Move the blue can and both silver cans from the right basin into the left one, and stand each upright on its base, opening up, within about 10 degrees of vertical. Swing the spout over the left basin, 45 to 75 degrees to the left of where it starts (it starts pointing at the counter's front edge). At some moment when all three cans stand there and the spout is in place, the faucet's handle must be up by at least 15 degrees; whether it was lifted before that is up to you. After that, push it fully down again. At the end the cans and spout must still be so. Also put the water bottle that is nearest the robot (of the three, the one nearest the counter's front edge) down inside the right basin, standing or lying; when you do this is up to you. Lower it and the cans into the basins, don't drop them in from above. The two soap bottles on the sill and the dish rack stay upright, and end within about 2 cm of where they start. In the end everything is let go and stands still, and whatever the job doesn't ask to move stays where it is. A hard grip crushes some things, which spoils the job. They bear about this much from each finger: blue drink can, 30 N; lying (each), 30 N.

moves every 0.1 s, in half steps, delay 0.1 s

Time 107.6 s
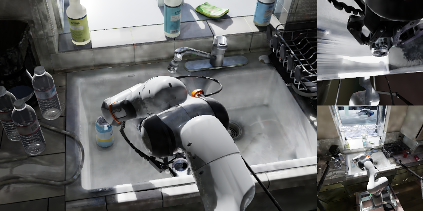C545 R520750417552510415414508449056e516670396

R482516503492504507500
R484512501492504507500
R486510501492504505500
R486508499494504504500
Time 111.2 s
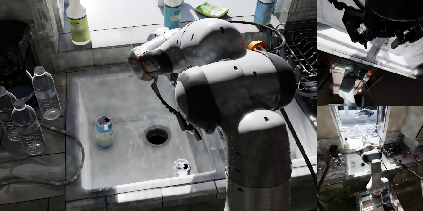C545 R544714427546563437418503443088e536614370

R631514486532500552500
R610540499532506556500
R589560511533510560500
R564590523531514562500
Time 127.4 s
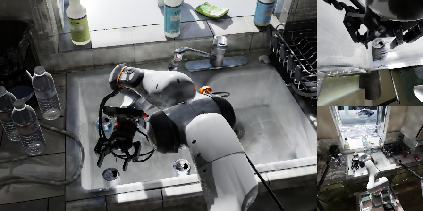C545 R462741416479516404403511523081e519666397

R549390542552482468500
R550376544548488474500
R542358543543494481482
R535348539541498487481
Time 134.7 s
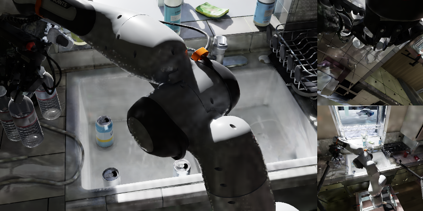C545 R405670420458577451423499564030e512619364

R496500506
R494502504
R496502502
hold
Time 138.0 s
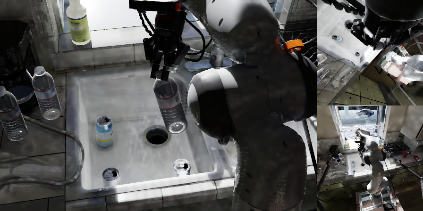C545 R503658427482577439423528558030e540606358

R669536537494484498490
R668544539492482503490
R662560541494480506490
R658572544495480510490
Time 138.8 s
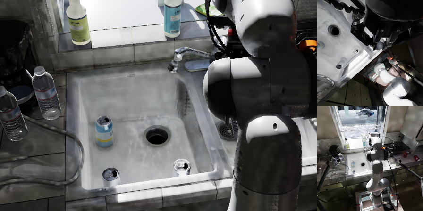C545 R554675435487573433416528546030e548612369

R571672536511478533490
R553682530511478535490
R530674524511482531490
R512660521512486529490
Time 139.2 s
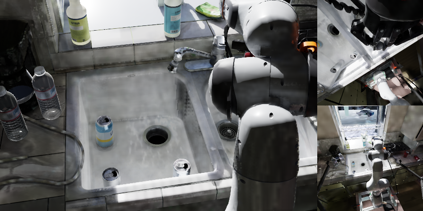C545 R566699439483573433409515539030e551618376

R499632518512490523490
R493606517509494517490
R491578515509496513490
R491562515509498511490
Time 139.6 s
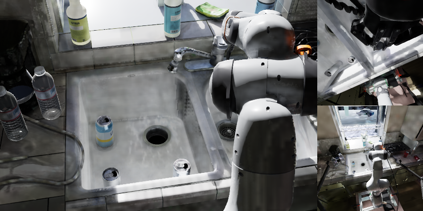C545 R568718440480572434407507535030e552623381

R491552513509498509490
R493546513509498507490
R493544513509498507490
R493542513507498508490
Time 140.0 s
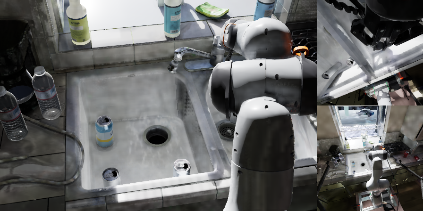C545 R568725440480572434406506535030e552625383

R493540511507500508490
R495536510507500508490
R495530510507500508490
R495522512507500508490
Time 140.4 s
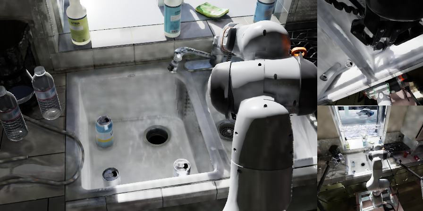C545 R568728440480572434406506535030e552626384

R495518512509498507490
R493516513509498507490
R493516513509498507490
R493514511507500508490
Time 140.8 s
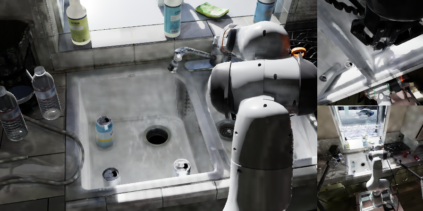C545 R568729440480573434406506535030e552626384

R495512508507500508490
R496512506504500506490
R496510504
R496510504
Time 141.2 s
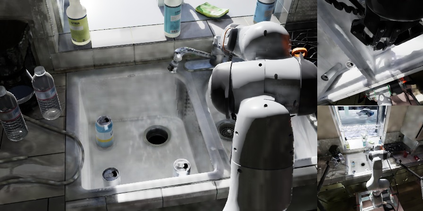C545 R568729441478573435406503535030e552626384

R496510504
R496510504
R498506500502500500531
R502500498500500500531
R502500498500500500530
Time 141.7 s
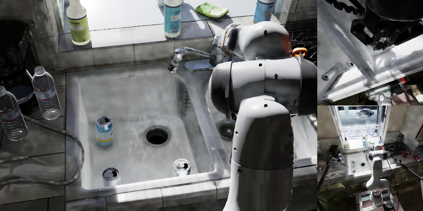C545 R567730441478573436406502535035e553626384

R502498496498500498520
R502486500500500498511
R504474504
R505450512
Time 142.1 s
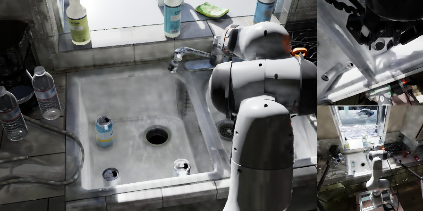C545 R567730441478573436406502535060e553626384

R505426518
R504390526510498497500
R503362532518498495500
R495344537531498491500
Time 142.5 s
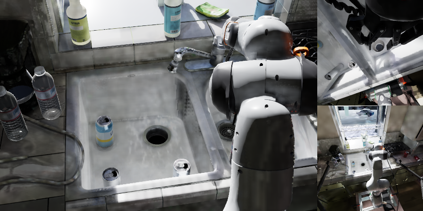C545 R567723445478576439406500534060e553624382

R489334537539496489500
R481338540551496484500
R477350540559496481500
R473366540567496479500
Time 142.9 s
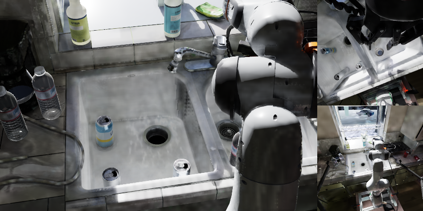C545 R565701455481589458405495531060e552614371

R471376540571496478500
R468386547572494476500
R464392553574492478500
R463406565574490476500
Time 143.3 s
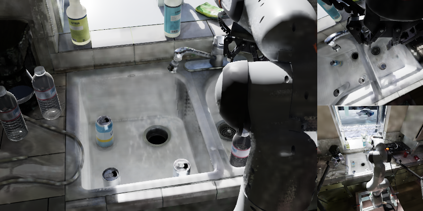C545 R561681468492599494403493525060e551604354

R462418575574490476500
R463454587569488479500
R464486599563486479500
R475526586545488482500
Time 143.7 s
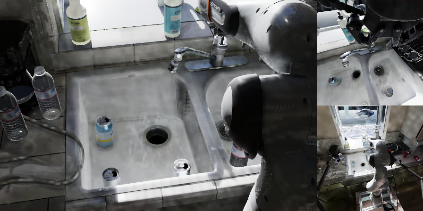C545 R555668483501594534401495516060e551600342

R484552574529490486500
R494552553515496491500
R499544538508498493500
R502524524502500494500
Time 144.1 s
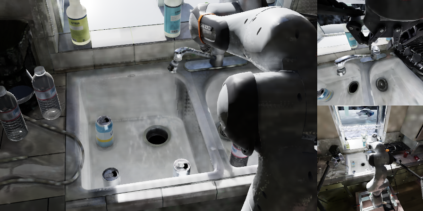C545 R552675494503587549401498511060e550601345

R503508514
R505498508
R505492508
R505492508
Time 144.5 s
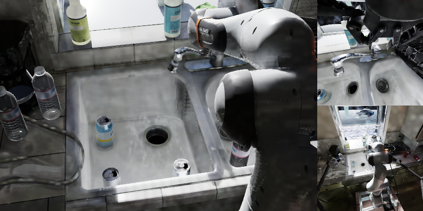C545 R552677495504587549401498510060e549601347

R505492508
R504494506
R502498504
hold
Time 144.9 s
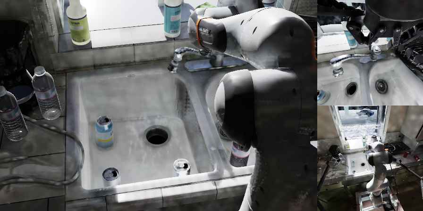C545 R552676496505586550401500510060e549601347

R500504502
R500504500
hold
hold
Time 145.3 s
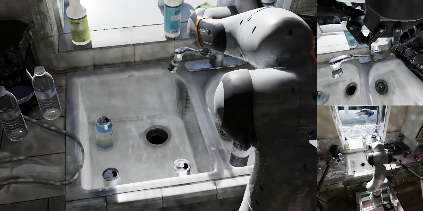C545 R552677496505586550401500511060e549601348

hold
hold
hold
hold
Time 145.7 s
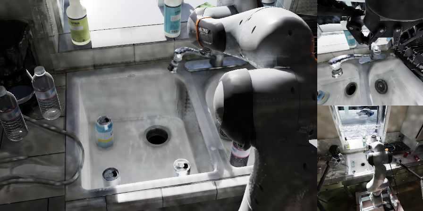C545 R552677496506587549401500511060e549602348

hold
R500512506
R501524512
R502544526
R503560538
R501560544
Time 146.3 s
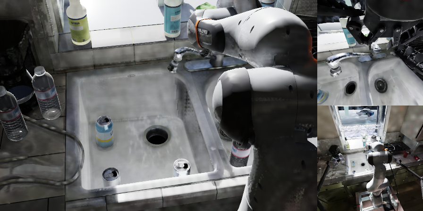C545 R552680497506588548401501511060e548602350

R502554546504498504500
R501534536506498504500
R502514526506498504500
R503502518506496504460
